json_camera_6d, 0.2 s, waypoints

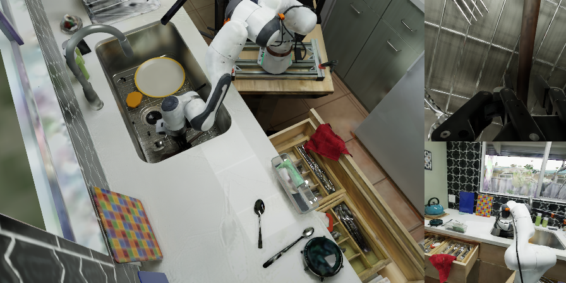R -142 28 1478, 6 50 86, 71 58 -39, 31. Camera 1382, 0 -45 -89
{"arm": {"position": [-0.142, 0.028, 1.478], "rotation": [0.702, -0.636, 0.321, 0.709, 0.584, -0.394], "gripper": 0.031}}

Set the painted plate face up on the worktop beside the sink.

{"arm": {"position": [-0.142, 0.019, 1.463], "rotation": [0.703, -0.635, 0.320, 0.709, 0.585, -0.394], "gripper": 0.032}}
